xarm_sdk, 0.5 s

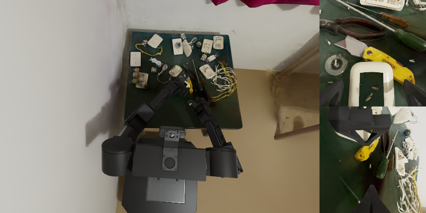R 414 -195 68, 85 13 -52, 51 -48 72, 0. L 514 -104 35, 47 -53 -71, -69 -72 8, 84. Camera -12 46 1195, 30 1 -96, 7 -100 1
right.set_servo_cartesian([413.6, -194.7, 67.8, 125.9, -28.0, 80.0])
right.set_gripper_position(0)
left.set_servo_cartesian([514.1, -104.3, 35.4, 173.5, -44.5, -39.0])
left.set_gripper_position(711)

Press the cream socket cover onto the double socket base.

right.set_servo_cartesian([413.7, -194.5, 67.7, 125.9, -28.1, 80.0])
left.set_servo_cartesian([515.6, -103.3, 26.3, 173.7, -44.2, -39.2])
left.set_gripper_position(654)
